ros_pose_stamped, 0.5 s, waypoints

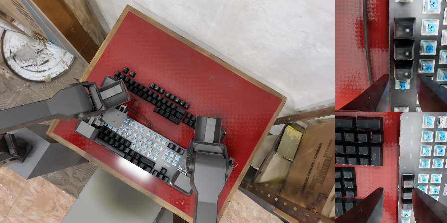R 295 -171 124, 4 3 -100, -100 -2 -4, 23. L 266 130 60, 6 0 -100, -100 -4 -6, 21. Camera 292 -84 890, 8 6 -99, 53 -85 0
right_pose: {position: {x: 0.2951, y: -0.1714, z: 0.1237}, orientation: {x: -0.715, y: 0.698, z: -0.004, w: 0.025}}
right_gripper: {position: 0.0225}
left_pose: {position: {x: 0.2661, y: 0.1297, z: 0.0601}, orientation: {x: -0.721, y: 0.693, z: -0.021, w: 0.020}}
left_gripper: {position: 0.0212}

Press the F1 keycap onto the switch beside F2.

right_pose: {position: {x: 0.2952, y: -0.1716, z: 0.1237}, orientation: {x: -0.716, y: 0.698, z: -0.005, w: 0.025}}
left_pose: {position: {x: 0.3976, y: 0.1309, z: 0.0470}, orientation: {x: -0.714, y: 0.700, z: -0.008, w: 0.009}}
left_gripper: {position: 0.0224}
